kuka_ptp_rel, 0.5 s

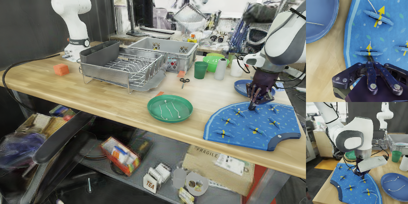R joints -19 31 7 -130 -3 161 -85, 515 -98 25, 0 2 -100, -96 27 0, 1. Camera 179 524 414, 75 -38 -54, -44 -90 2

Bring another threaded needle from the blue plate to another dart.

PTP_REL {A1 -0.04, A2 -0.29, A3 0.06, A4 -0.11, A5 -0.05, A6 -0.14, A7 -0.04}
GRIP(16.2)
